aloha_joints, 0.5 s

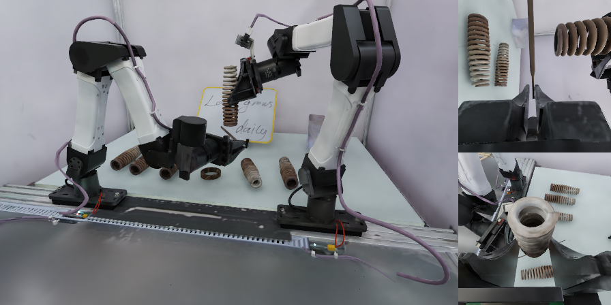R joints 25 71 66 -47 -68 -50, 177 -58 272, -19 94 -29, 98 20 -1, 48. L joints -96 108 37 63 -76 -92, 116 -94 153, 94 -34 -3, 0 -10 100, 4. Camera -598 -197 403, 92 17 -36, 18 -98 0
[-1.672, 1.882, 0.649, 1.100, -1.326, -1.601, 0.05, 0.439, 1.243, 1.145, -0.819, -1.192, -0.869, 0.56]

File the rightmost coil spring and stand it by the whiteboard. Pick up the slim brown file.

[-1.764, 1.851, 0.657, 1.112, -1.333, -1.598, 0.00, 0.439, 1.249, 1.145, -0.819, -1.192, -0.869, 0.04]
